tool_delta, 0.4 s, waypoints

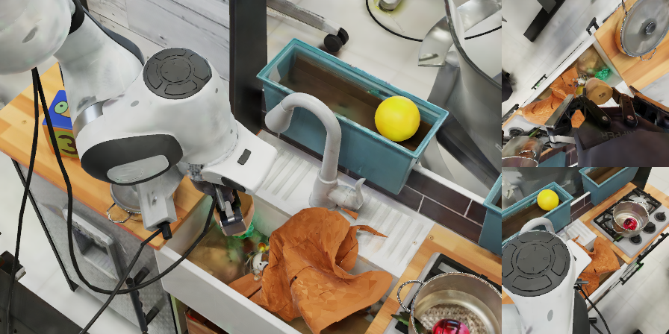R -31 877 570, 14 98 15, -26 -11 96, 62. Camera 941, 0 81 59, 100 0 0

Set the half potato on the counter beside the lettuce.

R516571460501504498460
